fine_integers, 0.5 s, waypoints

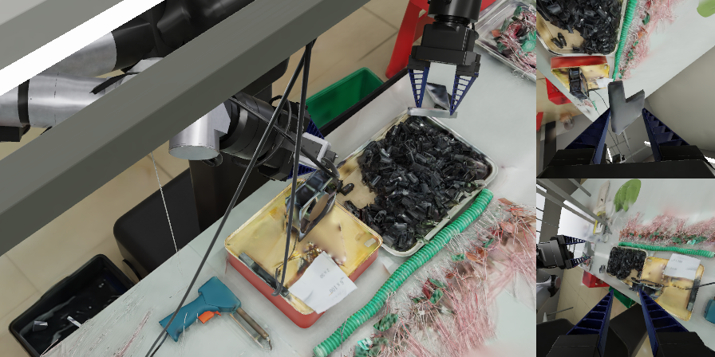R 292 -117 354, 28 66 -70, 28 -75 -60, 47. L 348 138 317, 42 -57 -71, 91 28 31, 59. Camera 717 -630 1227, -42 40 -82, 69 72 0
29222,-11669,35386,-23862,-2175,-4824,4682,34779,13783,31696,15207,18201,-2326,5866

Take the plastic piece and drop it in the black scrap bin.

33889,-5234,41305,-23056,-2367,-5656,4832,37729,5034,37347,17453,14303,-2565,1832
